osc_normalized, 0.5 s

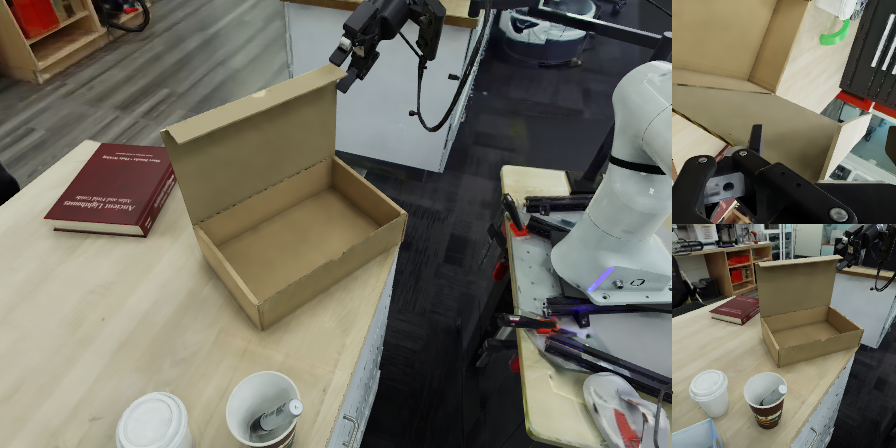R 521 -51 278, 47 72 -51, 2 57 82, 88. Camera 404 617 640, 12 -68 -73, -98 -17 0

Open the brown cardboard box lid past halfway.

[0.000, -0.005, 0.001, 0.000, 0.000, 0.000, -1.00]
